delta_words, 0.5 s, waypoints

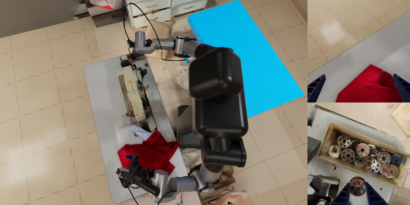R -137 1059 675, -23 93 28, 76 0 65, 25. L -183 921 -118, -77 59 24, 31 2 95, 103. Camera 1123, 0 96 27, 100 0 0

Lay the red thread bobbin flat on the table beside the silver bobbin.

R right 21 down 13 near 12 ccw 7 close 25
